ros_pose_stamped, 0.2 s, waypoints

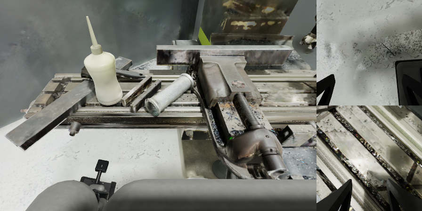R 426 -447 80, 41 45 -80, 74 -67 1, 46. L 279 308 -360, 47 16 -87, -9 -97 -23, 89. Base. Camera 63 61 362, 69 0 -72, 0 -100 1
right_pose: {position: {x: 0.4258, y: -0.4471, z: 0.0805}, orientation: {x: -0.864, y: -0.388, z: -0.294, w: 0.126}}
right_gripper: {position: 0.0461}
left_pose: {position: {x: 0.2794, y: 0.3084, z: -0.3596}, orientation: {x: -0.964, y: 0.074, z: -0.235, w: 0.102}}
left_gripper: {position: 0.0894}
base: {forward: 0.0000, left: 0.0000, turn_left: 0.000}

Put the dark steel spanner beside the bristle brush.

right_pose: {position: {x: 0.4227, y: -0.5001, z: 0.0696}, orientation: {x: -0.893, y: -0.308, z: -0.312, w: 0.104}}
right_gripper: {position: 0.0459}
left_pose: {position: {x: 0.2793, y: 0.3084, z: -0.3598}, orientation: {x: -0.964, y: 0.074, z: -0.235, w: 0.102}}
base: {forward: 0.0000, left: 0.0000, turn_left: -0.001}
